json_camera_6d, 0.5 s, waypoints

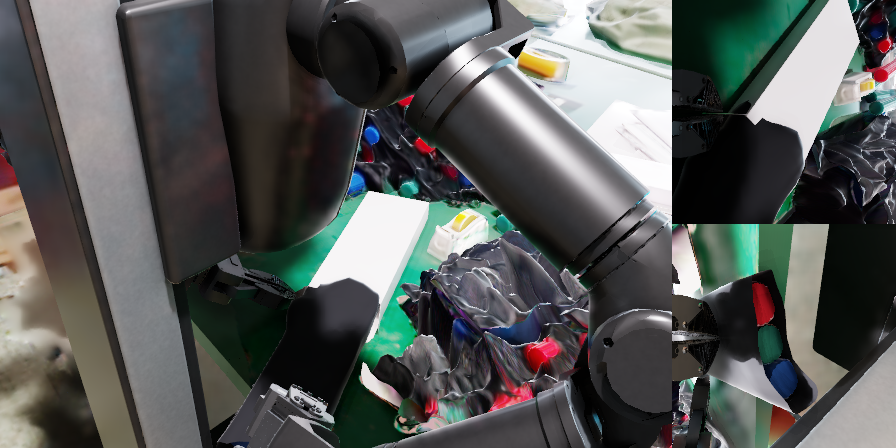R -53 235 837, -3 11 99, -88 -48 3, 0. L -70 122 1052, 78 33 53, 33 50 -80, 2. Camera 716, 0 -82 -57
{"right": {"position": [-0.053, 0.235, 0.837], "rotation": [-0.478, 0.871, -0.112, -0.878, -0.478, 0.032], "gripper": 0.000}, "left": {"position": [-0.070, 0.122, 1.052], "rotation": [0.532, -0.800, -0.278, 0.334, 0.500, -0.799], "gripper": 0.002}}

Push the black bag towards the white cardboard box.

{"right": {"position": [-0.047, 0.247, 0.838], "rotation": [-0.466, 0.875, -0.130, -0.885, -0.463, 0.054], "gripper": 0.000}, "left": {"position": [-0.061, 0.105, 1.064], "rotation": [0.513, -0.806, -0.294, 0.345, 0.507, -0.789], "gripper": 0.000}}
